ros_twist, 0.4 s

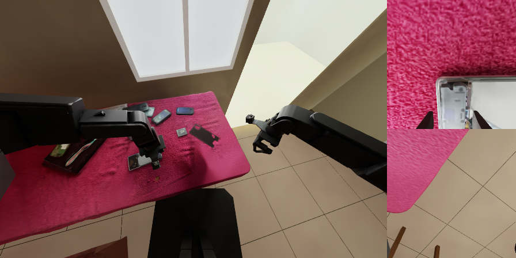R 436 -273 112, 0 0 -100, 79 -61 0, 99. L 413 191 34, -2 0 -100, -37 93 1, 31. Base. Camera 220 24 563, 53 -1 -85, 0 -100 1

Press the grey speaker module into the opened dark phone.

right_twist: {linear: {x: 0.000, y: 0.000, z: 0.000}, angular: {x: 0.00, y: 0.00, z: 0.00}}
right_gripper: {position: 0.099}
left_twist: {linear: {x: 0.007, y: 0.004, z: 0.010}, angular: {x: -0.01, y: -0.02, z: 0.00}}
left_gripper: {position: 0.032}
cmd_vel: {linear: {x: 0.000, y: 0.000}, angular: {z: 0.000}}
